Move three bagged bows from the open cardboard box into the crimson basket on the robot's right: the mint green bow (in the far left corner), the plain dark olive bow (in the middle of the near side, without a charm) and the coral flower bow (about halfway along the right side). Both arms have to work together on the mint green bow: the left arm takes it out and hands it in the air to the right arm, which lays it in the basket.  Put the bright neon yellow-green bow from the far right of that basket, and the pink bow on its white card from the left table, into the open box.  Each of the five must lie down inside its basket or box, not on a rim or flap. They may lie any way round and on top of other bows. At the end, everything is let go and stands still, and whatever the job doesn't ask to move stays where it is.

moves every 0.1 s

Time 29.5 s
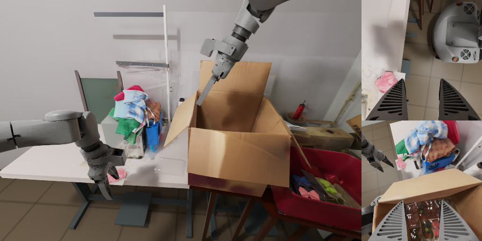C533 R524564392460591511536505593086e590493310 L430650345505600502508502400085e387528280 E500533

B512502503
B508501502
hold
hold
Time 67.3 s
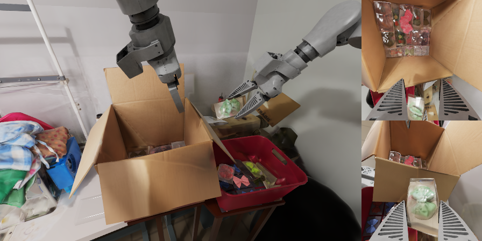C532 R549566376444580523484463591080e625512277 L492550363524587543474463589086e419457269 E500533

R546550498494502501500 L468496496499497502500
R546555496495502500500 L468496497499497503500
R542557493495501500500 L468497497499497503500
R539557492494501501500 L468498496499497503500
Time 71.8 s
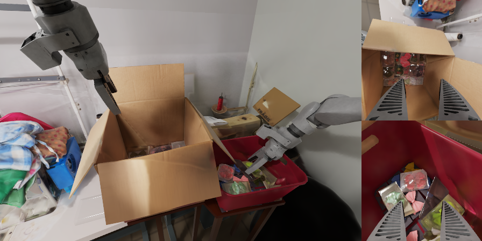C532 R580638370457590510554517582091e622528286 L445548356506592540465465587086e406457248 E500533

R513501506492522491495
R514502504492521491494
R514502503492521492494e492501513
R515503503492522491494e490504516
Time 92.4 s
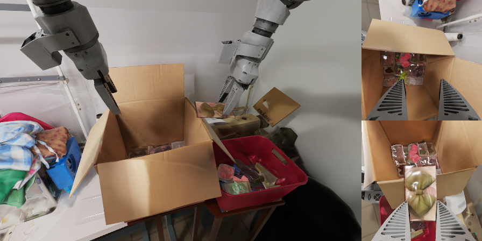C532 R534560369476596512497487599066e604487294 L445548356506592540465465587086e406457248 E500533

R549532514
R547541512500500502500
R547549510
R548550511498500501500
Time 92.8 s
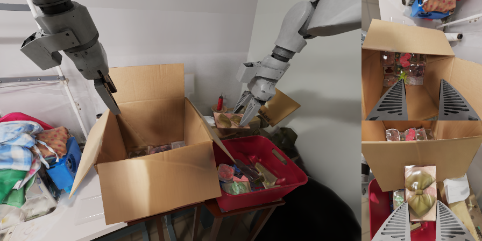C532 R557578376474596513497486599066e615500289 L445548356506592540465465587086e406457248 E500533

R545551510
R542552509498499500500
R531555505
R521557501498498500500
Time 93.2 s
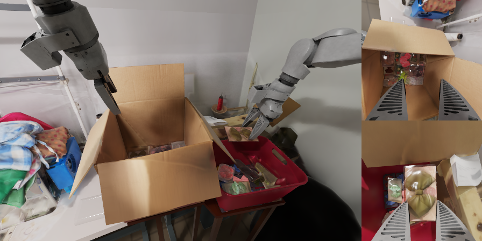C532 R571598379474596511496488599066e618510289 L445548356506592540465465587086e406457248 E500533

R508561495497497500500
R499564492496497500500
R488566487496496499500
R481568484496495499500
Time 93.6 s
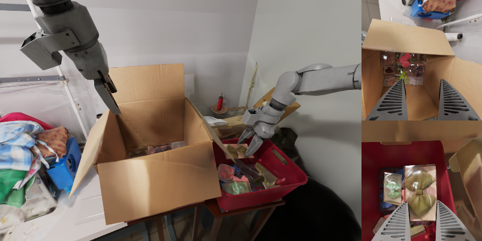C532 R570619378474596507492491599066e617518292 L445548356506592540465465587086e406457248 E500533

R479565483496495499500
R481561485496496500500
R489543491498498500500
R494526496
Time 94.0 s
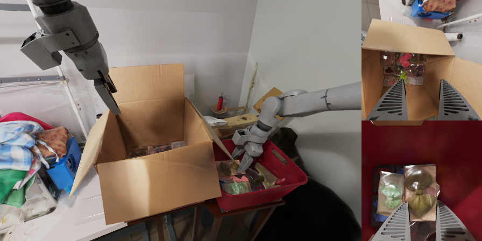C532 R564642372475597502487495599066e614525298 L445548356506592540465465587086e406457248 E500533

R498511500
R498503501e499507501
R498499503e500506500
hold
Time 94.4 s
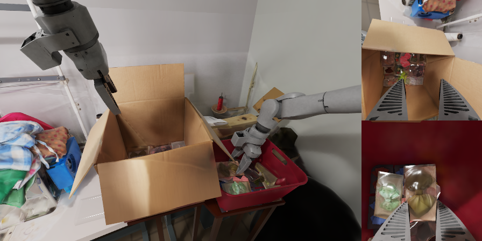C532 R563644372474597502487495599066e614528298 L445548356506592540465465587086e406457248 E500533

hold
hold
hold
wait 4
R500500500500500500520
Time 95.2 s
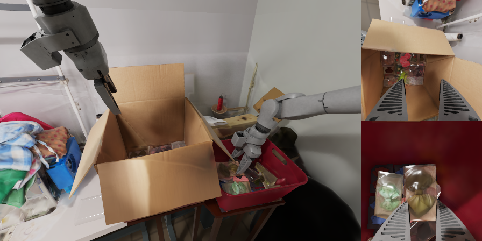C532 R563644372475597502487495599070e614528298 L445548356506592540465465587086e406457248 E500533

R500500500500500500520
R500500500500500500513
hold
hold
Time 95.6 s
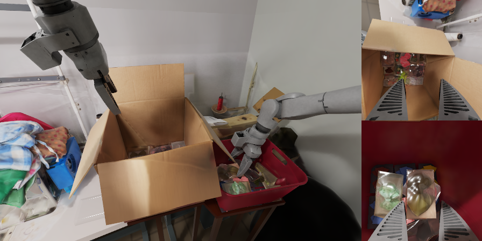C532 R564644372475597502487495599085e614528297 L445548356506592540465465587086e406457248 E500533

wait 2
R503490499
R505480499
R514461502
R521449502
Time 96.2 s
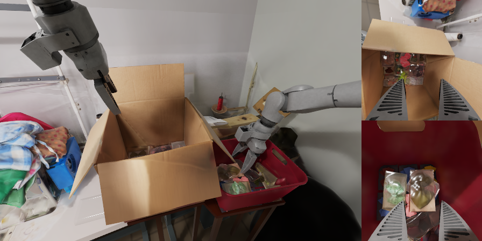C532 R567634372475597501487496599085e616524295 L445548356506592540465465587086e406457248 E500533

R525441504502502501500
R526439504502502502500
R521451504
R516464505
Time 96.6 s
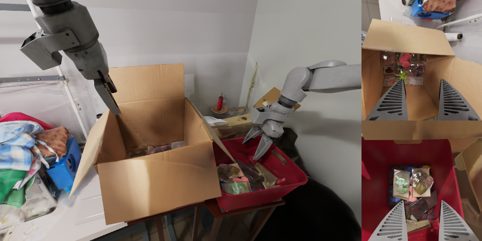C532 R576616372473596502489495599085e620519289 L445548356506592540465465587086e406457248 E500533

R508481503
R503492502
R500498501
hold
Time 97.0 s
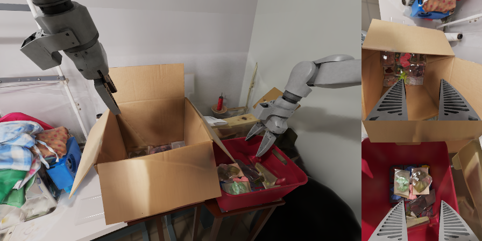C532 R578611373473596503489494599085e620518288 L445548356506592540465465587086e406457248 E500533

hold
hold
hold
hold
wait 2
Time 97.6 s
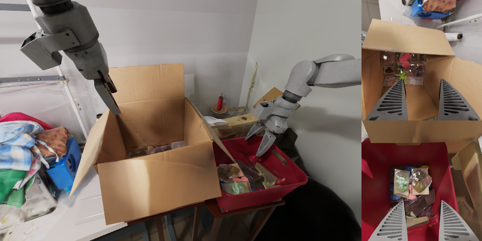C532 R578611373473596503489494599085e620517288 L445548356506592540465465587086e406457248 E500533

hold
hold
hold
hold
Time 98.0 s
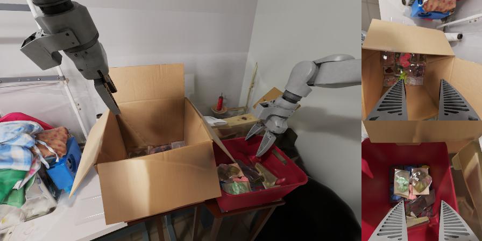C532 R578611373473596503489494599085e620517288 L445548356506592540465465587086e406457248 E500533

hold
hold
hold
hold
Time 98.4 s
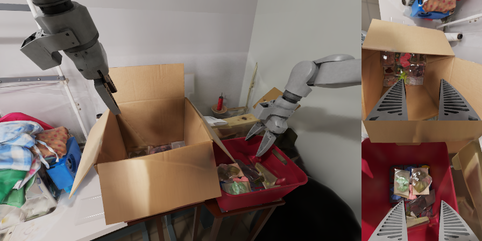C532 R578611373473596503489494599085e620517288 L445548356506592540465465587086e406457248 E500533

done
